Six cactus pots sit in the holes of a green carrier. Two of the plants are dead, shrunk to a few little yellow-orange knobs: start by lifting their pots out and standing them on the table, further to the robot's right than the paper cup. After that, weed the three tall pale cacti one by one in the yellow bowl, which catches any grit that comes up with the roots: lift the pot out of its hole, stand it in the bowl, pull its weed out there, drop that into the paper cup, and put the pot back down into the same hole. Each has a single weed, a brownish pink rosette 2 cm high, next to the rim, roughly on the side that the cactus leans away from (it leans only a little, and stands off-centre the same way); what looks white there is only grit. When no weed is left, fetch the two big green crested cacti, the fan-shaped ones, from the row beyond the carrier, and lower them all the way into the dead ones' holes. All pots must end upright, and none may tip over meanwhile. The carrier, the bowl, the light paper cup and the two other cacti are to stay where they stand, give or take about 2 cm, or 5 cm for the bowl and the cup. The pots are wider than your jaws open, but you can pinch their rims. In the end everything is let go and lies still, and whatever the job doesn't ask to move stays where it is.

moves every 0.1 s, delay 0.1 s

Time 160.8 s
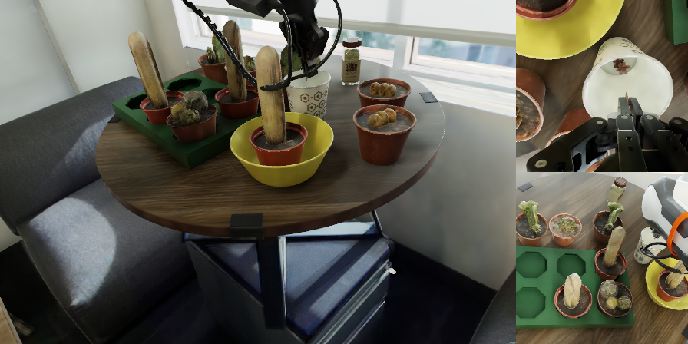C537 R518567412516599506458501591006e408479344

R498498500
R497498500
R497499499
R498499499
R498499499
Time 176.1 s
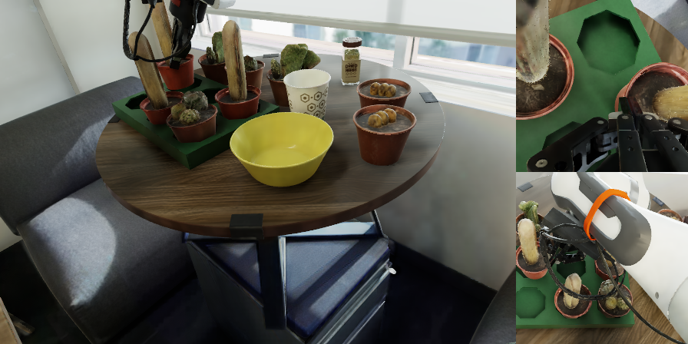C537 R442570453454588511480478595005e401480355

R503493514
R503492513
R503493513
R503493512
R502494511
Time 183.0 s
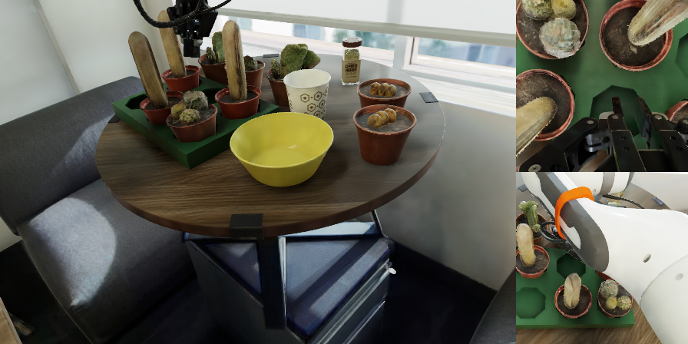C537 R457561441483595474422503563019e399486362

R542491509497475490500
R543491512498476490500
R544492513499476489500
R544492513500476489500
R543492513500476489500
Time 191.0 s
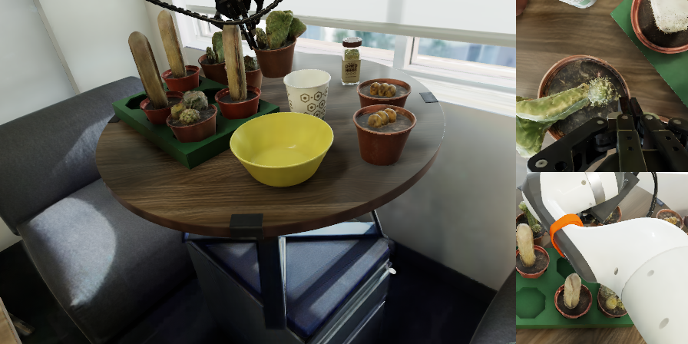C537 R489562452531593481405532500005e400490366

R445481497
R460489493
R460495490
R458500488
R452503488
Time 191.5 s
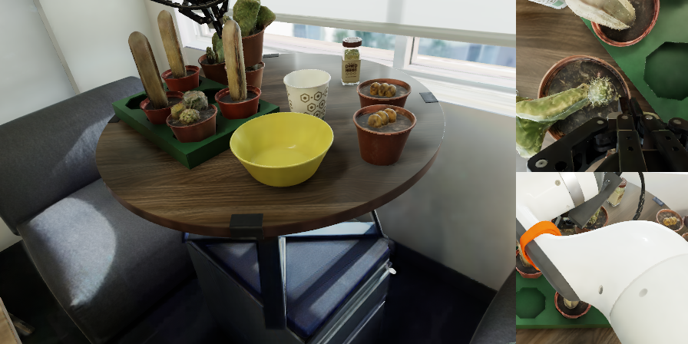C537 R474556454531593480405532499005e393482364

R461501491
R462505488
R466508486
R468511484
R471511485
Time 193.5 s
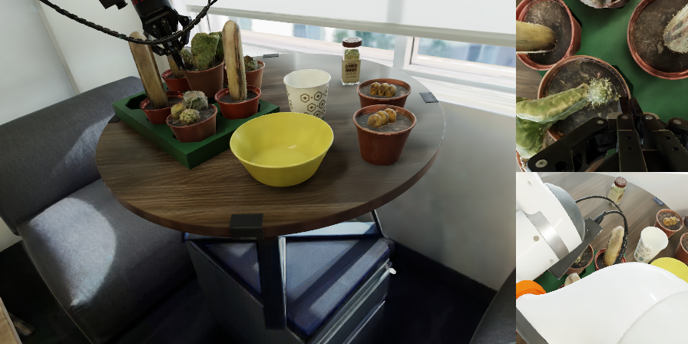C537 R449569446529593478404530500005e383471355

R500496500
R501498499
R503500498
R503501498
R502501499
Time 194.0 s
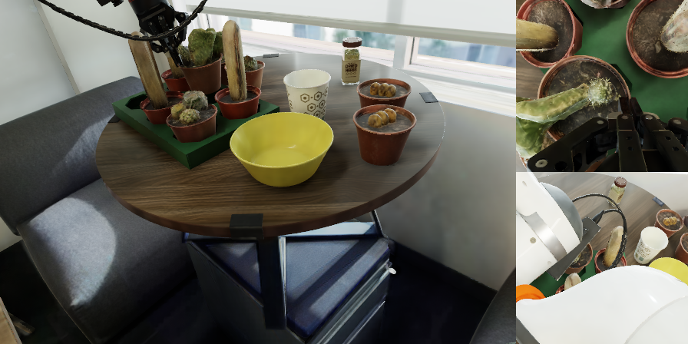C537 R449567446531593479405531499005e382470355

hold
hold
hold
hold
hold
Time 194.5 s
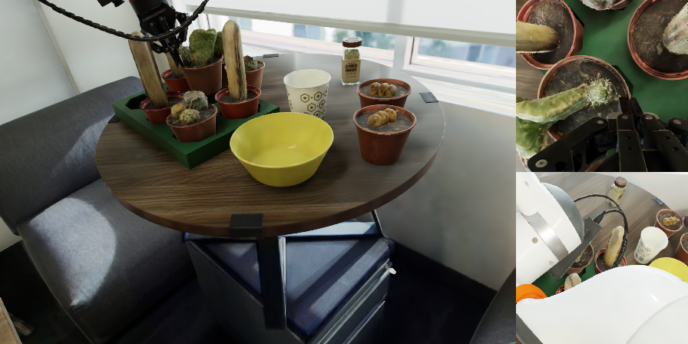C537 R449567446531593479405531499005e383470354

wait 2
R501509501
R501517501
R501517502
R501521502
R502521503
R502520502
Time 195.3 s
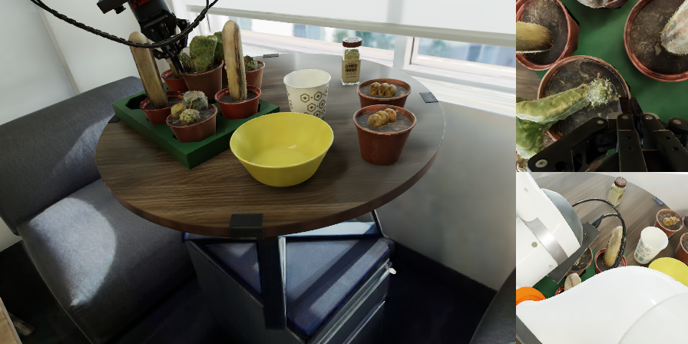C537 R448571446530593478405531499005e383470355

R502518502
R503516502
R503513502
R503513502
R503513502
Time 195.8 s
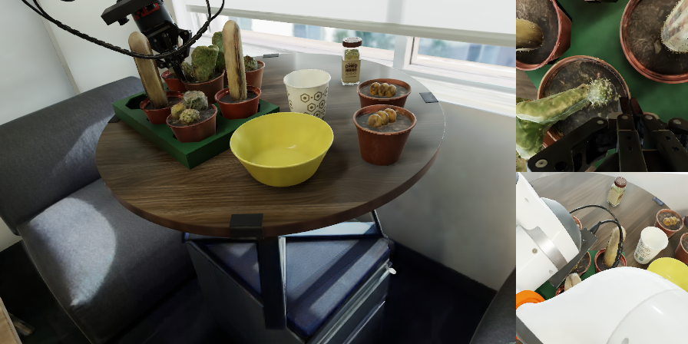C537 R448576446530593478405531499005e384472356

R503513501
R502510501
R502508501
R502506501
R503504501
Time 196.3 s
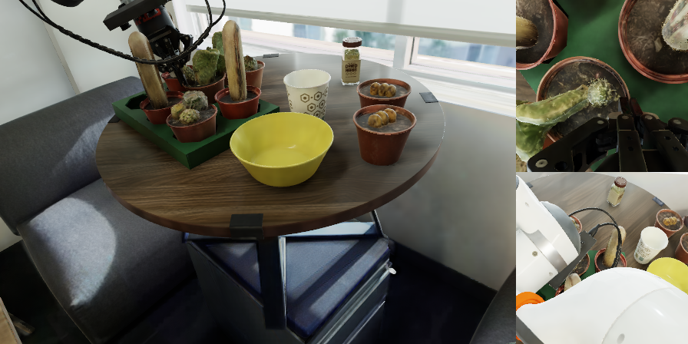C537 R448578446530593479405531499005e385472357

R503504501
R503504501
R502504501
R502503501
hold
hold
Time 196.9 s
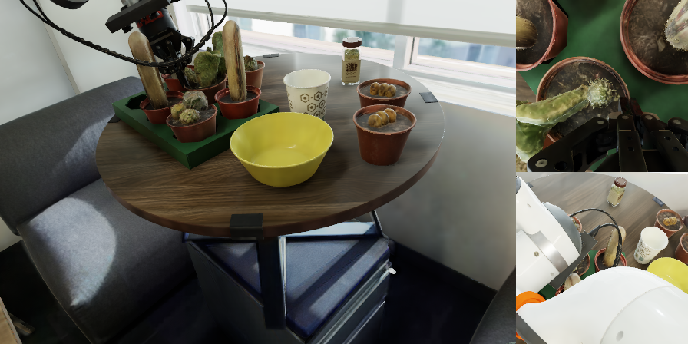C537 R449579446530593479405531499005e385473357

hold
hold
hold
hold
hold
hold
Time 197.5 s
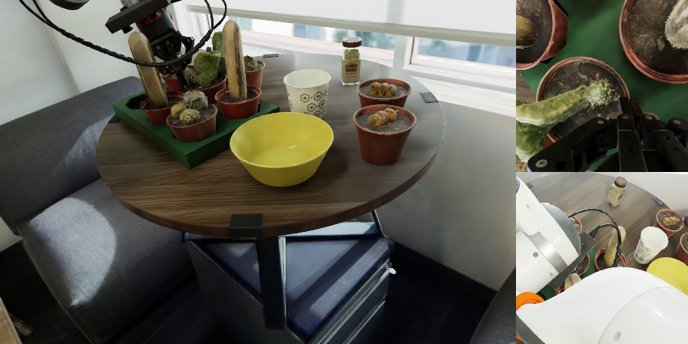C537 R449580446530593479405531499005e385473358

hold
R500499500500501500514
R501500500500500500514
R500499500500500500514
R499501499500500501505
R494490501
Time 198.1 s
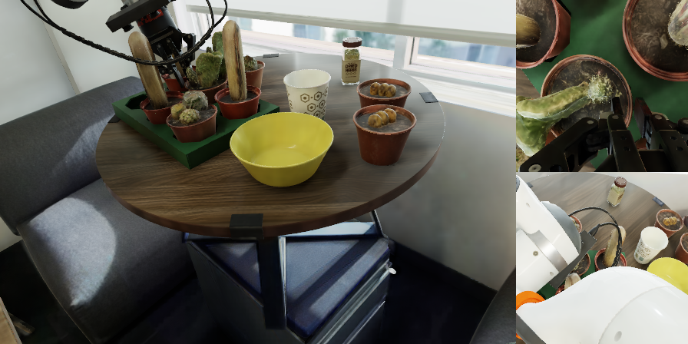C537 R449579447531593479405532500019e385473358

R491479503
R482462506499496502500
R473450507497492504500
R467452506495485506500
R465459504494479508500
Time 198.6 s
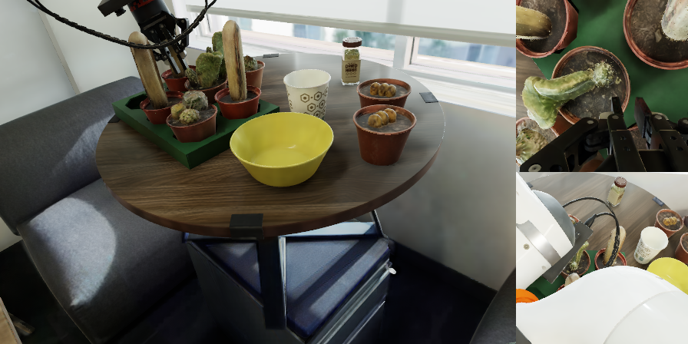C537 R448571449533592480406533498019e383471357

R466472502493475509500
R467481501492474509500
R468487501491473509500
R467490502491473509500
R467492505490473508500
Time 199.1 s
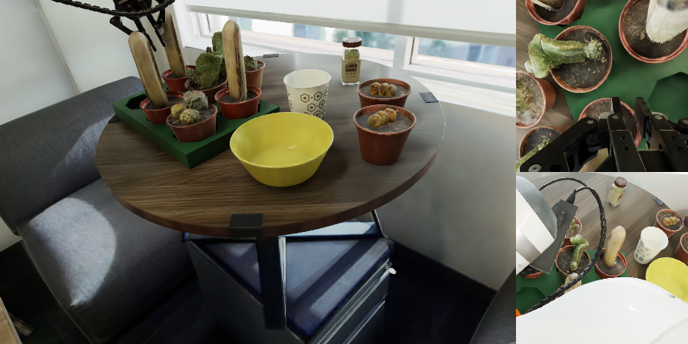C537 R436558453533593482410526466019e378468354

R467493508490473508500
R472495514490473507500
R477497519490473506500
R485499525490473505500
R492502530489472504500
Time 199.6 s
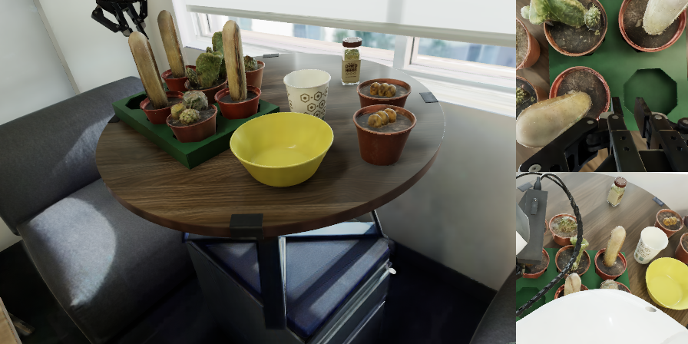C537 R426555458534593484425516436019e376468355

R498503533489472503500
R502504535489472502500
R504502535489473502500
R505500535489473501500
R506498535489473501500
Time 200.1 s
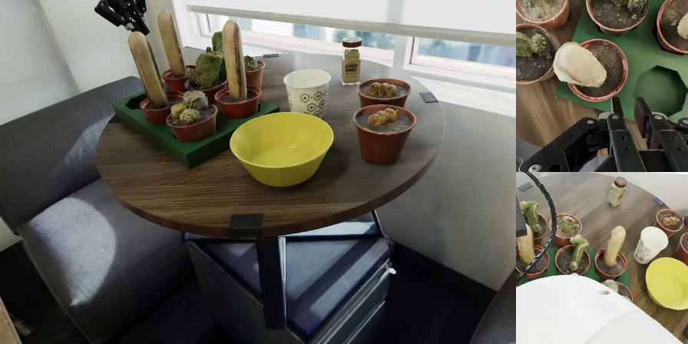C537 R425554467539591485448508415019e377472361

R507497535489473500500
R509497534489473500500
R510498534489473500500
R512500533490473499500
R514502533490473498500
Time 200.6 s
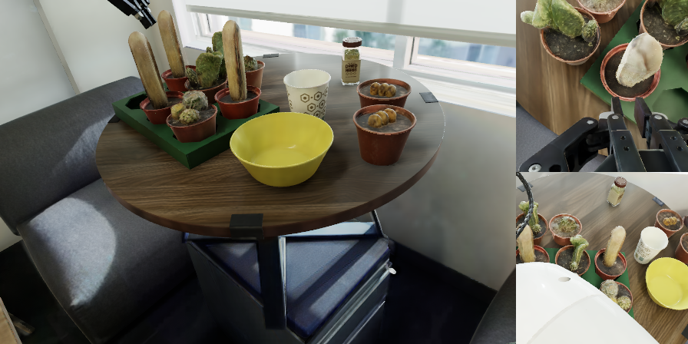C537 R428551478546588489478499402019e378479369

R516506532490473498500
R517509532491472498500
R519513531492472497500
R520517529493472497500
R522521525493472496500
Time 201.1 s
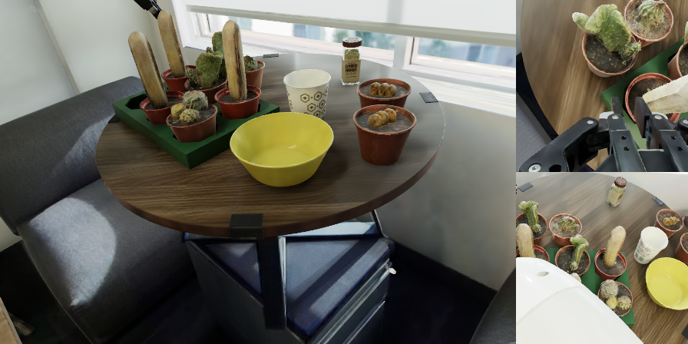C537 R433550488554584495510488401019e379485374

R524524521494473496500
R520521513495480498500
R517522507496485499500
R514520504497489500500
R512519503498491500500
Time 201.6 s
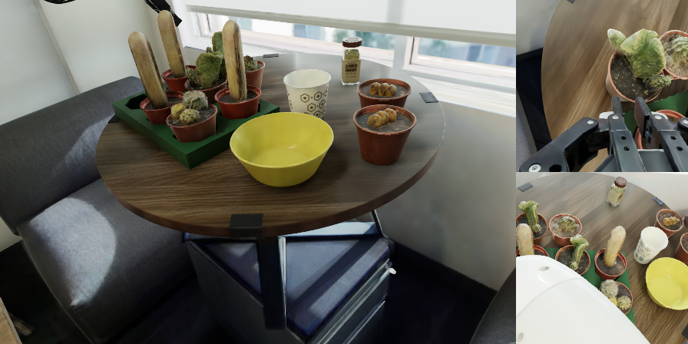C537 R441556496560580506536480409019e382488375

R511519502498492501500
R510518501498493501500
R509517501498494501500
R508516501499494501500
R508516501499495501500
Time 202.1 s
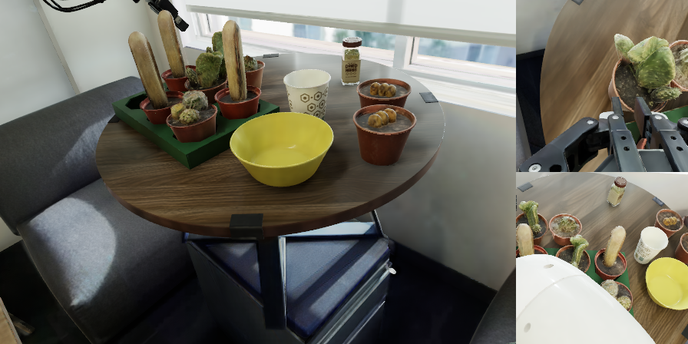C537 R444560497561579509542478412019e383490375

R508515501499495501500
R506513500499496501500
R505511500499496502500
R503509499499497502500
R503508498499497502500
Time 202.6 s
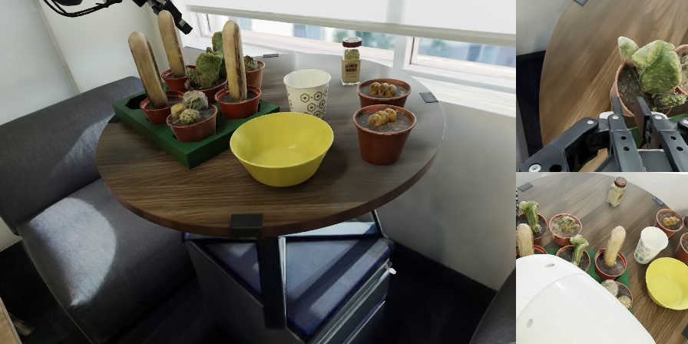C537 R446562498561578511544478413019e384490375

R502508498499497502500
R502508498499497502500
R502508498
R500506498
R498503499
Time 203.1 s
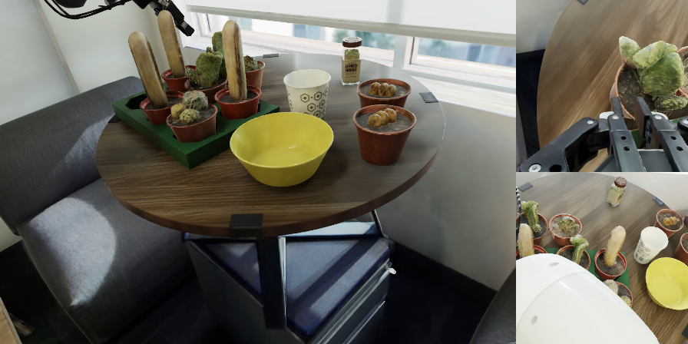C537 R447564498560579511546477414019e385490375

R497501500
R497499501
R498499500
hold
hold
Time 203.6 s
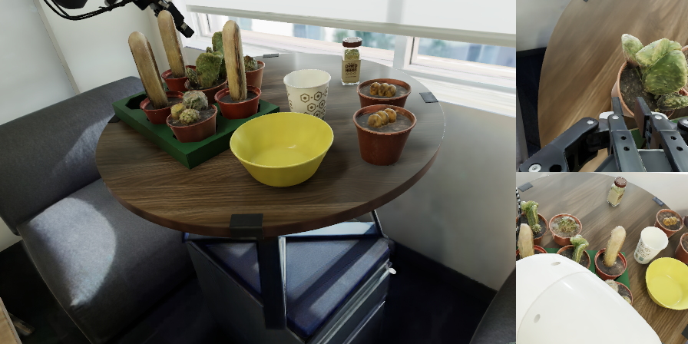C537 R446564498560579512547478415019e385490375

hold
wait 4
R506505502
R513510504
R520520505
R523527507
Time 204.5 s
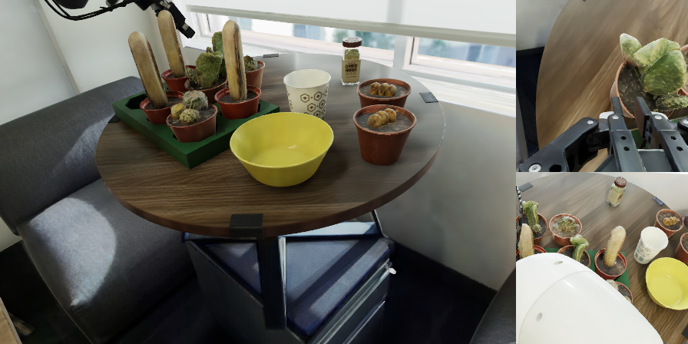C537 R448565497559580511547478414019e386491375

R520525509
R518524511
R516520512
R515517512
R513513511
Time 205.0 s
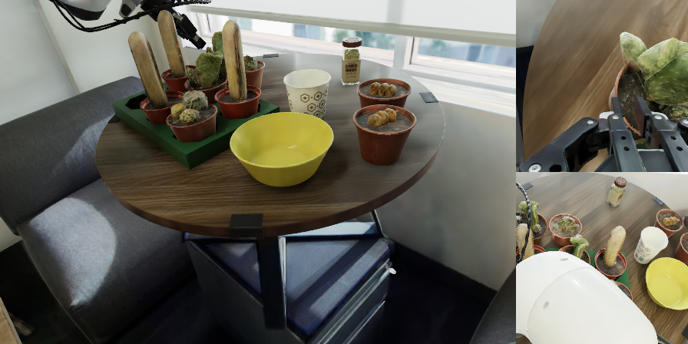C537 R453573497558581510546478414019e389495377

R512512510
R512511509
R511510509
R511510509
R511510509
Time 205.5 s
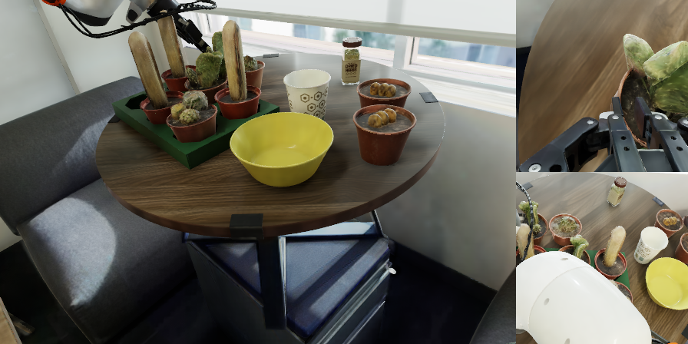C537 R456576498558581511546478414019e390499378

R510509508
R509507508
R507505507
R506504507
R505503507
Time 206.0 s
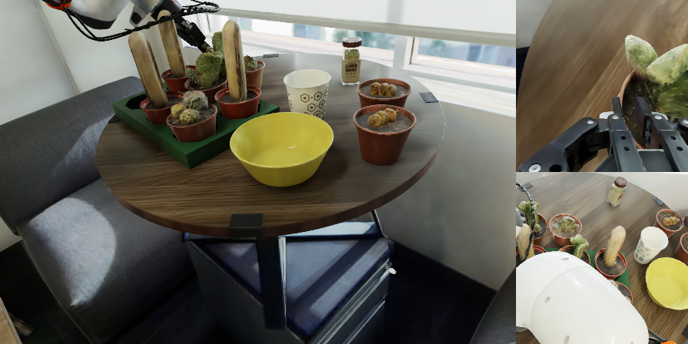C537 R457578499558581511546478414019e390500379

R505503507
R505503506
R504502505500500498481
R502501504500500498481
R500499503500500499484
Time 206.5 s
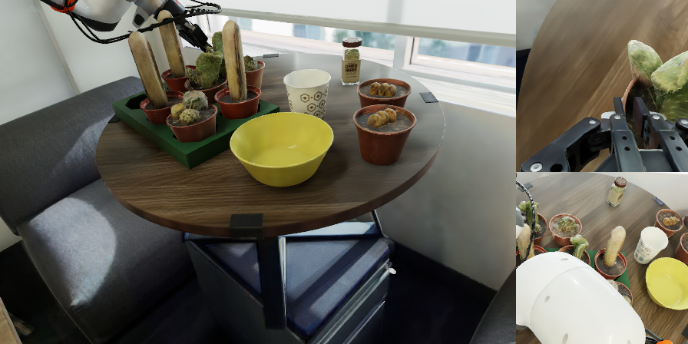C537 R459579500558580511547478414012e391502380

R498499501500500499493
hold
R499499498
R500499498
R500499498
R500499498
R500499498
R500499498
R500499498
R500499498
R500499498
R500499498
R500499498
R500499498
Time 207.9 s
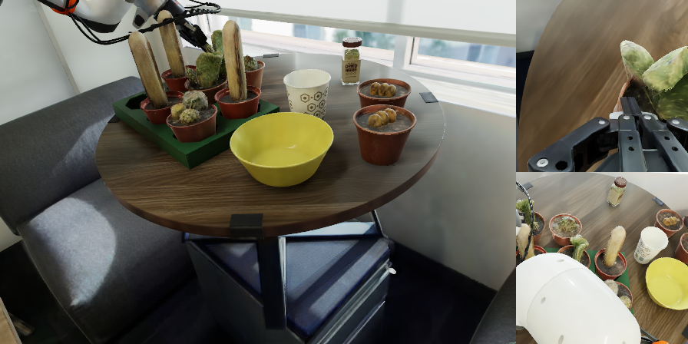C537 R458579501559580512547478414003e390503380

R500499498
R500499498
R500499498
R500499498
R500499498
R500499498
R500499498
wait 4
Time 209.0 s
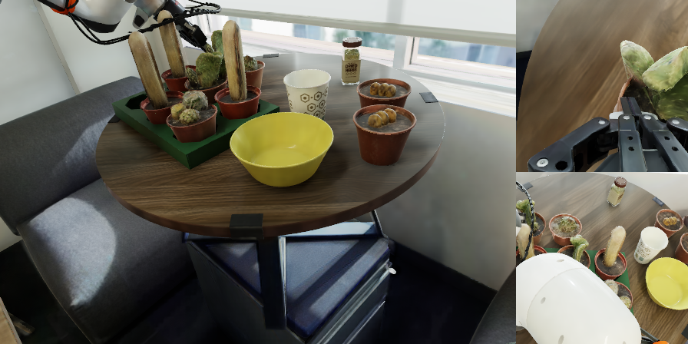C537 R458579500559580511546478414003e390503380

hold
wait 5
R499494501
R499488501
R498481502
R496476503
